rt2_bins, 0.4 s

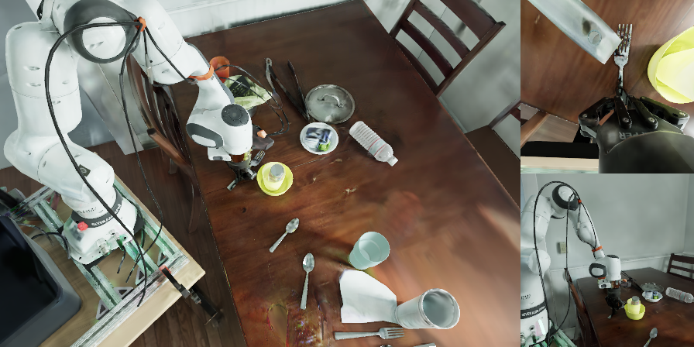R 388 -155 14, 0 0 -100, 9 -100 0, 13. Camera 47 -571 1066, 33 32 -89, 71 -70 2

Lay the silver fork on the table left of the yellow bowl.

0 122 128 136 128 128 128 162
